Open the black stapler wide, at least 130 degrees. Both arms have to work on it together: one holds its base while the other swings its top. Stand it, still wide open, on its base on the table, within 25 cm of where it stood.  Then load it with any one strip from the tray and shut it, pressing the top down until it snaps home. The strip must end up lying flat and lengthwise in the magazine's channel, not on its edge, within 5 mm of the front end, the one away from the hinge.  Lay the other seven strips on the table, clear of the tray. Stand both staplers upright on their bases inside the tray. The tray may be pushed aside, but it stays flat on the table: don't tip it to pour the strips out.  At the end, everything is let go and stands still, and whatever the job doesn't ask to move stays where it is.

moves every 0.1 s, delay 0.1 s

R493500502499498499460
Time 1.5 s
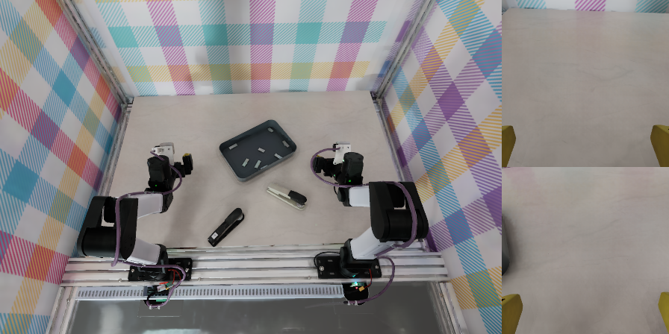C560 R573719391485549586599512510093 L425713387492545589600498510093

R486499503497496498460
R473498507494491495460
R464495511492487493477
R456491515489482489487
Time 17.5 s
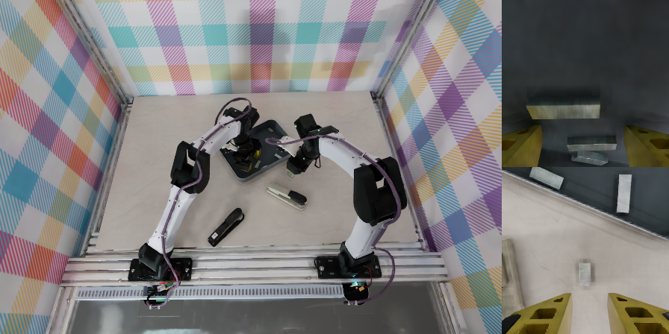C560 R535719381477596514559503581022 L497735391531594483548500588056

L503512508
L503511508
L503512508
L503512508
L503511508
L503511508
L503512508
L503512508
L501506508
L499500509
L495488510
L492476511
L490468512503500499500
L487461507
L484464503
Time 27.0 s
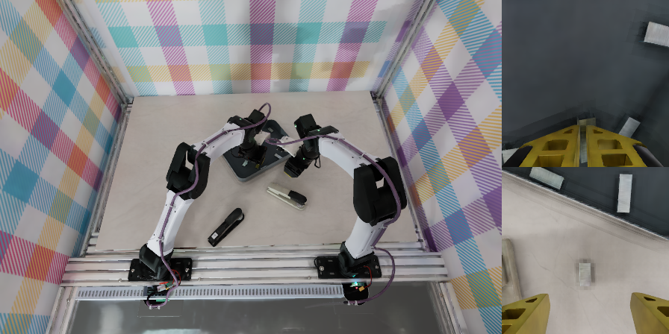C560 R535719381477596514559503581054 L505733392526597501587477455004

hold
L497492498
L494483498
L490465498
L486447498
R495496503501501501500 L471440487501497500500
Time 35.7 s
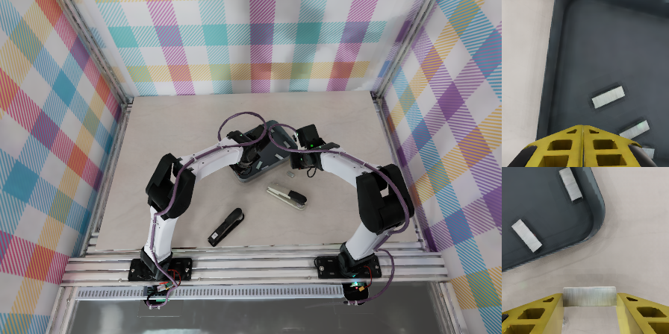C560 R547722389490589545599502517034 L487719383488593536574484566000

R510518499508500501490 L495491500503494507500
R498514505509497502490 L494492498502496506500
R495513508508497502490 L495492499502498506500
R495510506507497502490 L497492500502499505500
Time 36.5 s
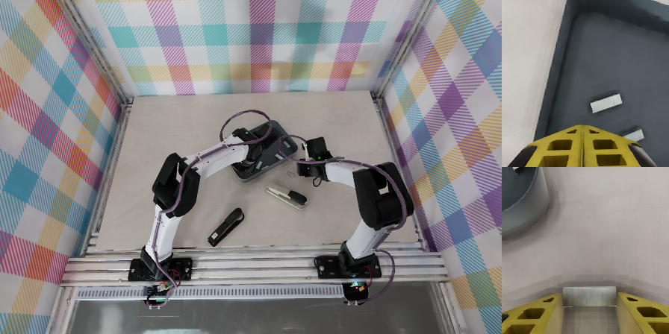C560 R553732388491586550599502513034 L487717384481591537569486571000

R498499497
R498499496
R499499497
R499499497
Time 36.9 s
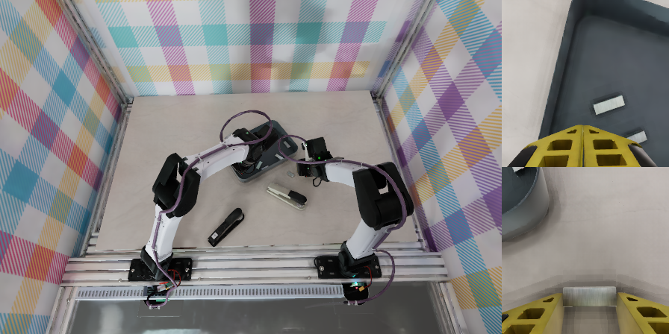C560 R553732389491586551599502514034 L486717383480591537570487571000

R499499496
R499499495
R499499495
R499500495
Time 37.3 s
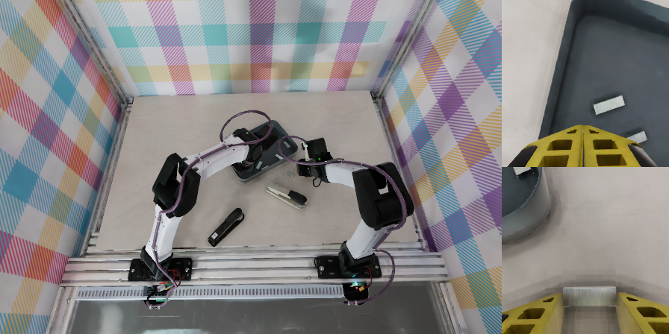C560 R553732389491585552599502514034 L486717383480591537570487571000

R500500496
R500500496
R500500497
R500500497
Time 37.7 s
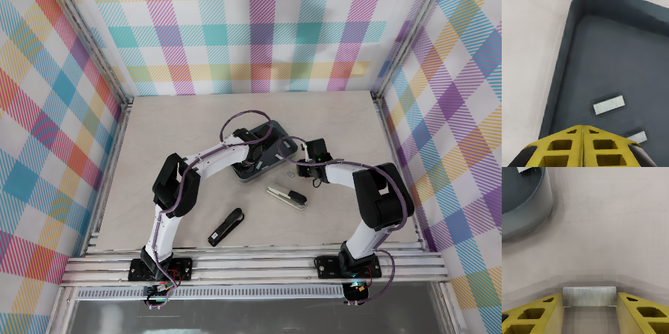C560 R553732388491585552599502515034 L486717383480591537570487571000

hold
hold
hold
hold
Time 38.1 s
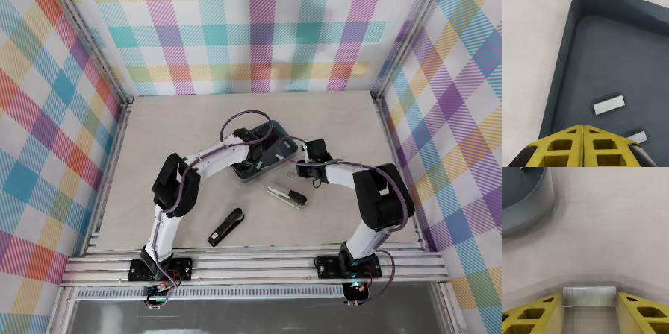C560 R552732388491585551599502515034 L486717383480591537570487571000

hold
R500499500500500500514 L501506501498501501500
R500499500500500500509 L501512501495502503500
R500499501500500501505 L501520501492504506500
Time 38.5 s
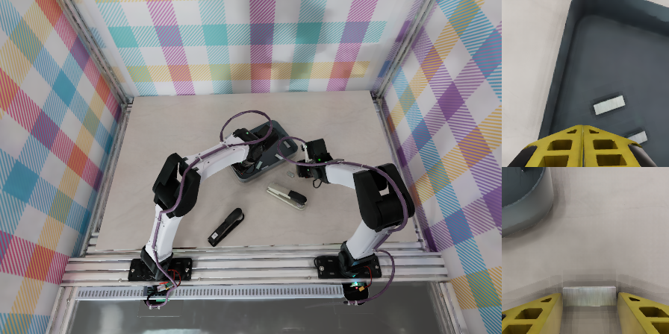C560 R553732387491586551599502515040 L486718384479591537570487571000

R500500502 L500525499488505508500
L497524496489504507500
R501499502 L495521495492503505500
L494515493494502503500
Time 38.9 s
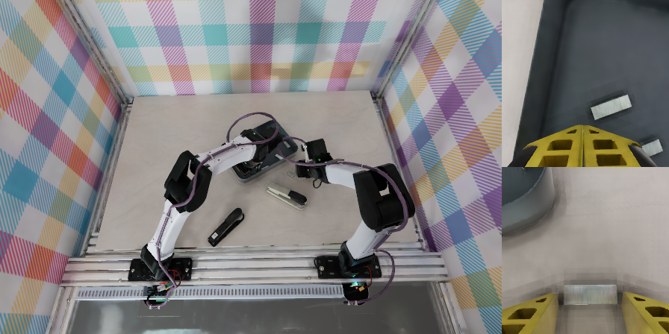C560 R552732387491586551599502515042 L488726385475592531573497568000

L495511495496501502500
L495511495496501502500
L495510495497501502500
L491509492497500502500
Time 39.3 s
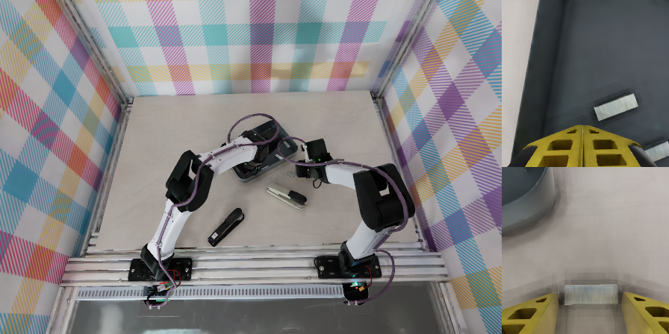C560 R552732387490586551599502515042 L488727385475592530574498567000

L488508489497500501500
L484506486
L484500486
R499491501 L482491486502500497500
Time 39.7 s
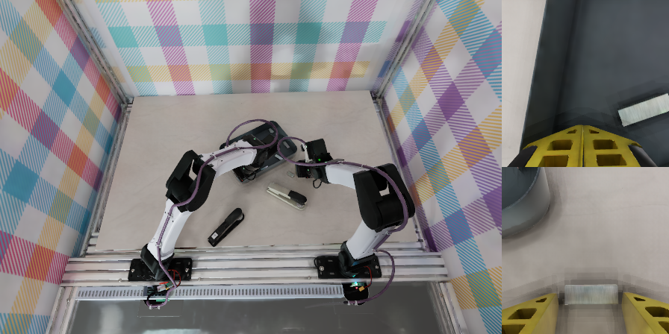C560 R552732387490586551599502516042 L484733380470592525574505567000

R499482501 L481485486503500496500
R499465501500498500500 L479485484503500496500
R499449505500497499500 L479487484503500496500
R486441508495490498500 L478488484503499496500
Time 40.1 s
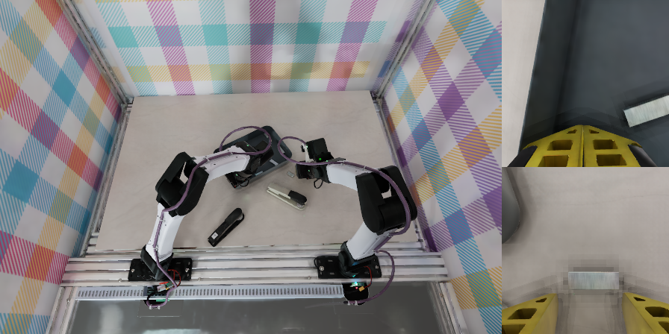C560 R552730385489587547598503517042 L479732375471592526574505567000

R474445505489484497500 L477489484502499496500
R461468495481478496500 L477490485502499496500
R453493485474473494500 L477491485502499496500
R450515477468470492500 L480492486502499497500
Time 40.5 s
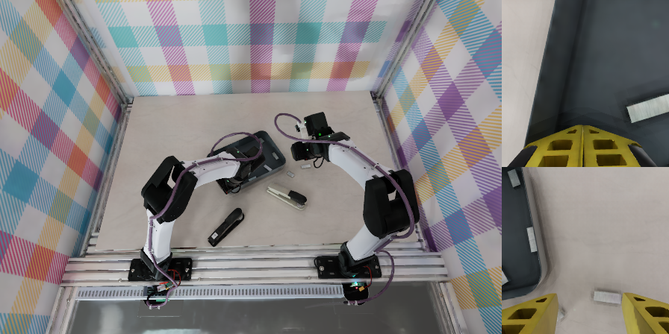C560 R543709392482589543595504531042 L472731369471592526574504567000

R452520475467470491500 L483493488502499497500
R454513476469471492500 L487493491502500497500
R454507478471471493500 L488493492502500497500
R458507477474474493500 L491493495501499497500
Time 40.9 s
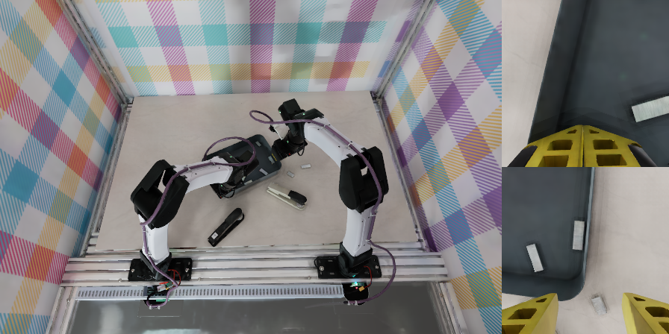C560 R524712391479597512582511556042 L468731365472592527574503567000

R462509475475477493500 L493494497
R471514472478482493500 L498489502
R477517475481485493500 L502484506
R490522477485491493500 L503471506
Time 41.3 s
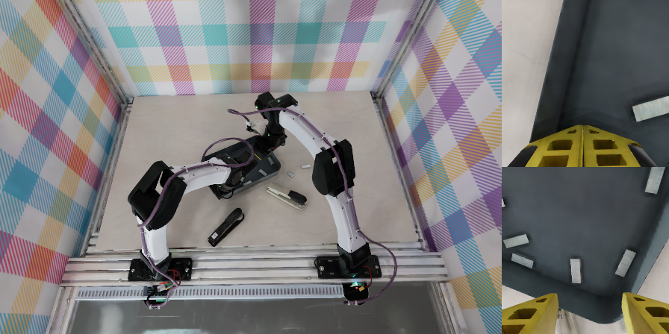C560 R508713390481598492568519571042 L467730365472592527574503567000

R498523482488494494500 L502459505
R503519484491497495500 L497462499
R503515488493498496500 L492467494
R503515490494499496500 L490476492
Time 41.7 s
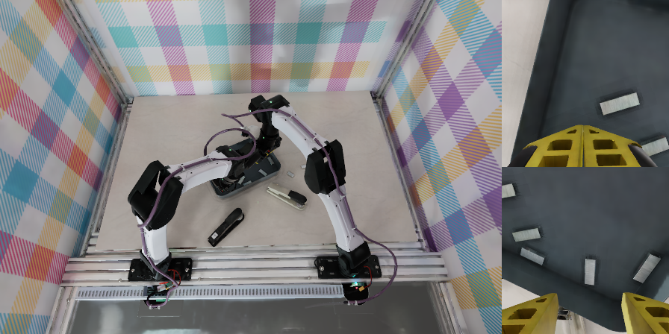C560 R506716388484597485564522574042 L470723368474592529574500567000

R503515490494499496500 L491481493
R503514490494499496500 L493484495
R502513491494499496500 L494485497
R502512492495499496500 L496487498
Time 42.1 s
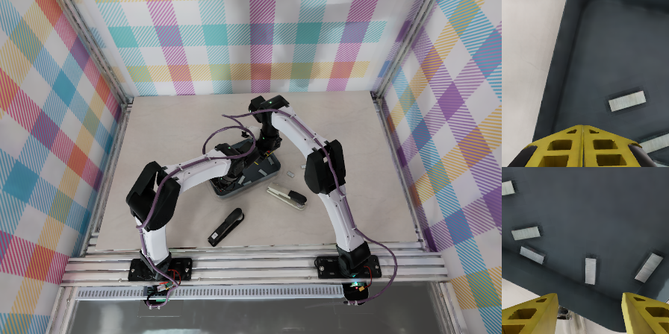C560 R506717387485597483564523573042 L468719366473592527574502567000

R502511493496499497500 L498491500
R500504496 L499498500
R500499498
hold
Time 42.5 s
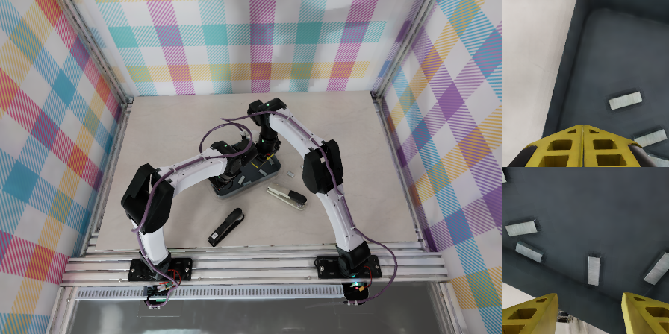C560 R506720385487597479564524573042 L468717366474592528574501568000

hold
hold
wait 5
R502506498502501498489
R503514496504502497489
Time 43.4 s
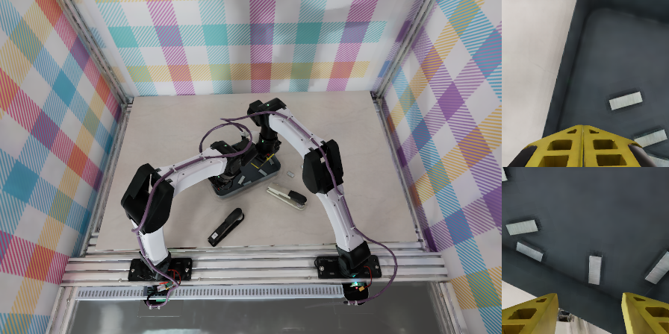C560 R507721384488597478564525573037 L468717366474593528574501568000

R502521497507503496494
R496516506514505497500
R491504516517505500500
R490498519516505502500
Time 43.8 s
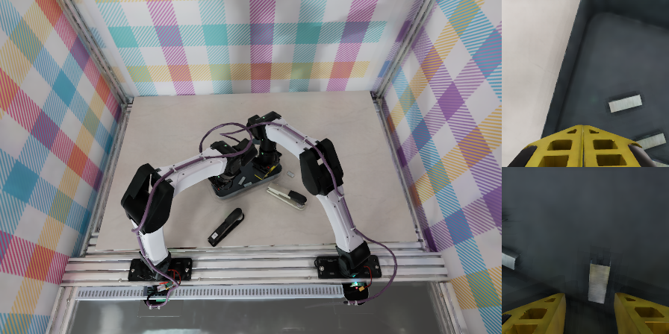C560 R509733378497597474566522572032 L468717366474593528574501567000

R492495520513504503500
R493496518511504504500
R493498517510503503500
R493500516510503503500
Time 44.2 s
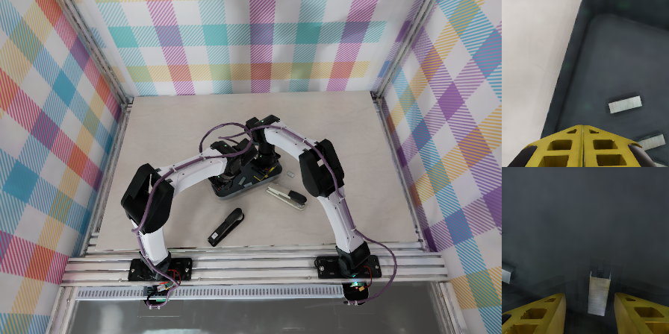C560 R508734379497598478567518572032 L468717366474593528574501567000

R493502516509503503500
R493504515509503503500
R494504515508503503500
R493503515508502503500
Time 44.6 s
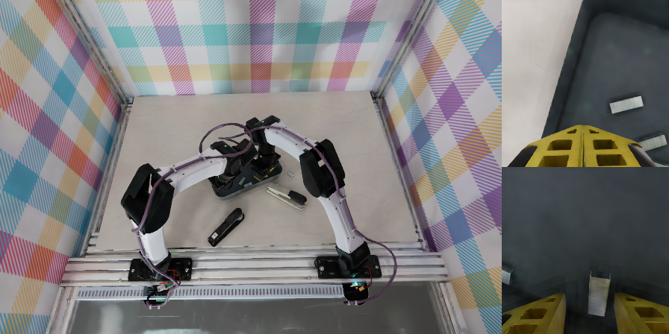C560 R508734379496598479567518572032 L468717366474593527574501567000

R494503515508502503500
R494503515508502503500
R494503515508502503500
R494503515507502502500
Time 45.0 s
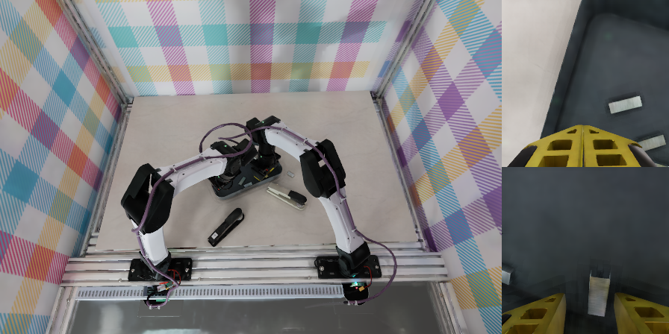C560 R508734379496598480567517572032 L468717366474593528574501567000

R493503515507502502500
R494503515507502502500
R494503514507502502500
R494503514506502503500
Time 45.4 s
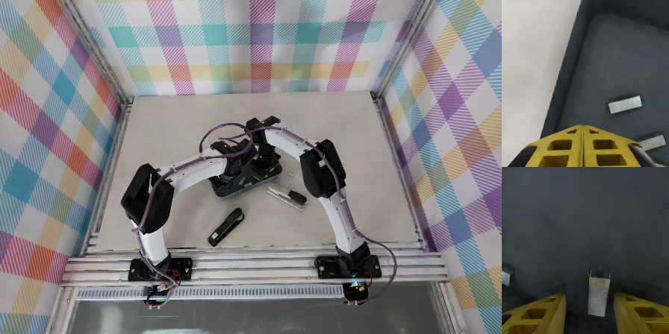C560 R508734379496598481568517572032 L468717366474593528574500567000

R494503514506501503500
R494503514506501503500
R494503514506501503500
R494496515506501503500
R495489515506501503500
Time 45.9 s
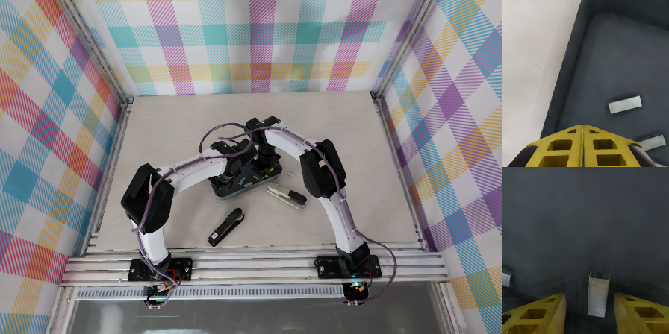C560 R508734379496598481568517571032 L468717366474593528574500567000

R497477515508501501500
R498465516510502499500
R498459512511503497500
R500457504510504495500
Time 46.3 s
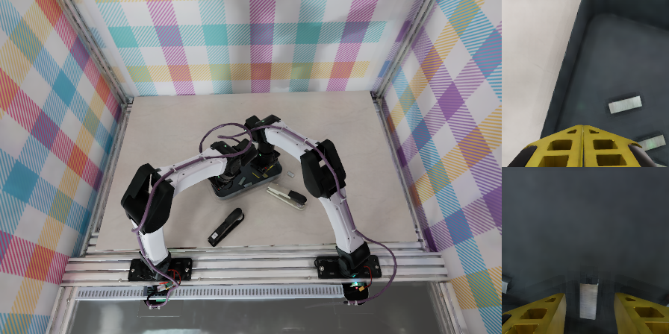C560 R507732383496599487568512572032 L468717366474593528574500567000

R502461494507504494500
R504462491506504495500
R504465494505503498500
R505469497503503499500
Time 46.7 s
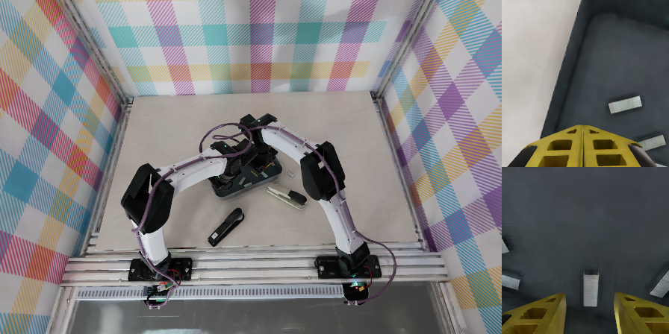C560 R506727382501600494570503571032 L468717366474593528574500567000

R506474497
R506478496
R504478497
R504478498
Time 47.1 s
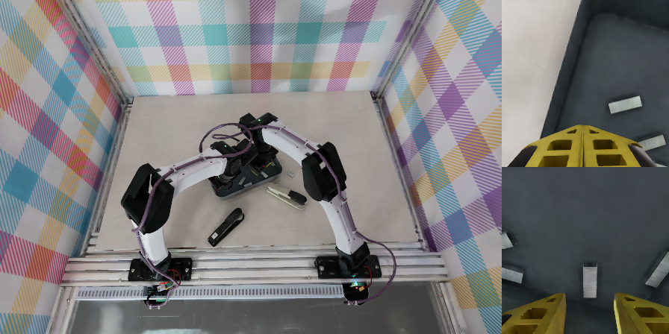C560 R507726382502600494571503570032 L468717366474593528574500567000

R503479499
R502482500
R501489500
R501498500
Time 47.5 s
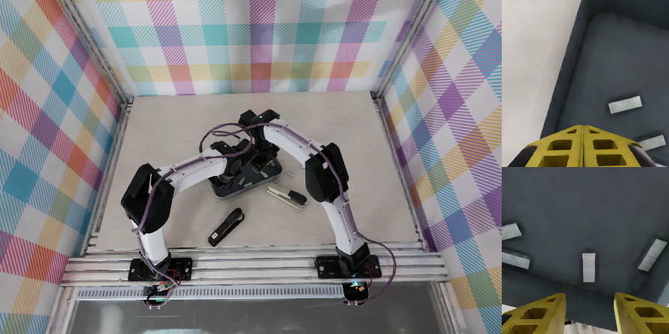C560 R507719382501600496572502570032 L468717366474593528574501567000

R501504500
R501505500
R500505500
R500505500
R500505500
R500505500
R500504500
R500504500
R500504500
R500512500 L501495500501501497500
R500520500 L501490500501501494500
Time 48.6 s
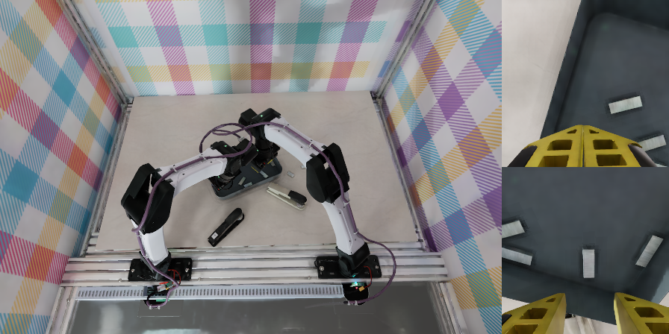C560 R507719381501600496572502570032 L468717366474593528574501567000

R500529501 L502483500501503485500
R498532503 L504473501501504477500
R496529505 L508465501503505470500
R495525506502500502500 L513461502504506467500
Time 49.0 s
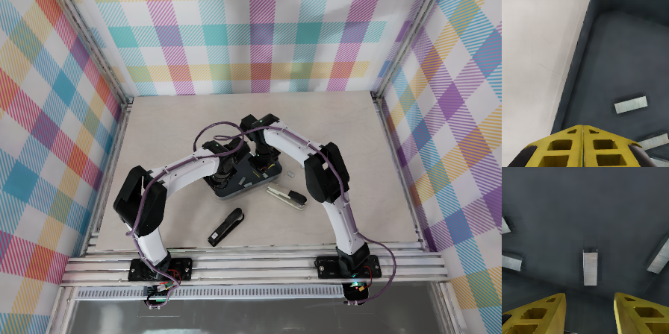C560 R509726380503600494572502570032 L465716366483595525574495568000

R495520506 L516467500503507469500
R496518505 L517471500502508472500
R497518503 L517475500502507478500
R497518502 L516476500503507482500
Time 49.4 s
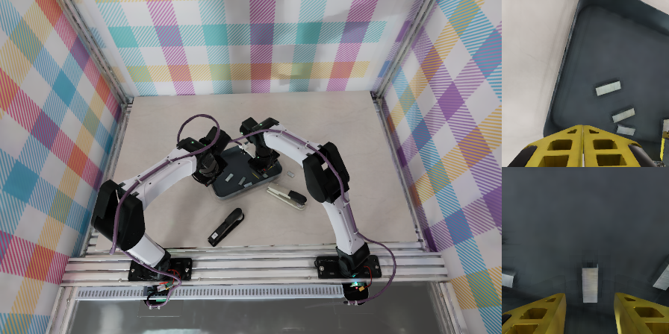C560 R508729381501600496572502570032 L465709366507596526571477566000

R498518502 L515479500504506486500
R498518502 L513481501504504489500
R498518501 L511483502505503492500
R499517500 L510484502505503493500
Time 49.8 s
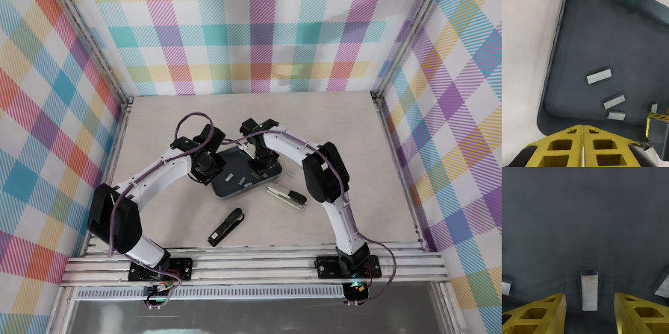C560 R508730381501600497572502570032 L466707365516596524571472565000

R499516500 L509484503505502493500
R499516499 L509484503505502493500
R499515499 L507486503505502494500
R500515499 L505490502503501496500
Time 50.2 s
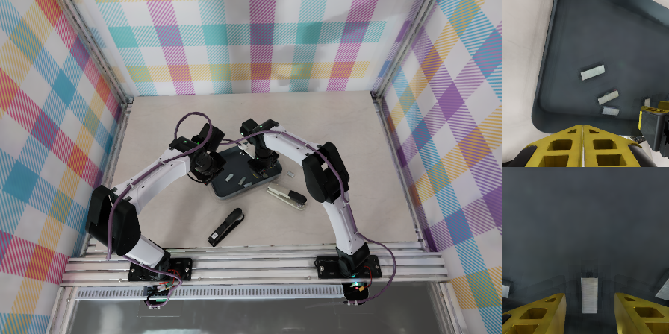C560 R507731381500600497572502570032 L468705365519595526571468563000

R500513499 L503496501
R500508499
R499502500
hold
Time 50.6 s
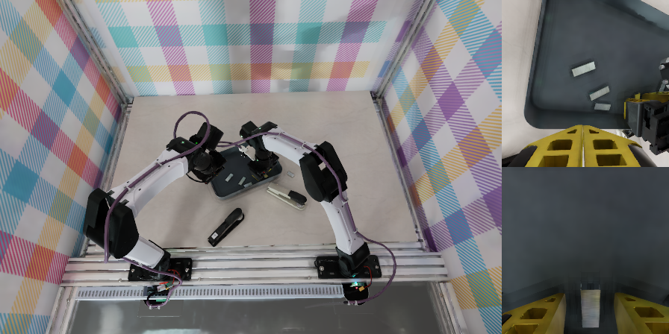C560 R508734381502600496572502570032 L469703366522594528570465562000

hold
R499501500500500500475 L500500501500500501540
R499501500500499500475 L500500501500500501540
R499501500500500500488 L500500501500500501540
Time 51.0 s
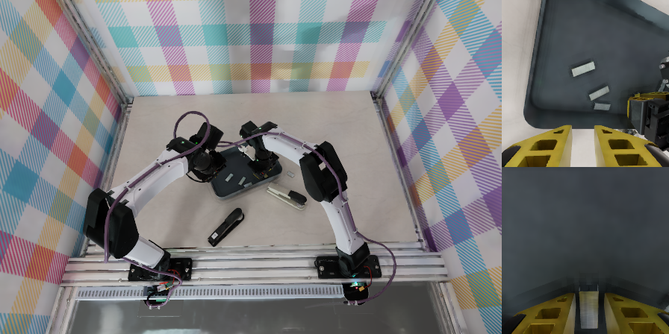C560 R508734381501600496572502570011 L469703366522593528570465562039

L500500501500500501516
L500500501500500501508
hold
R500493500 L503504502498499500500
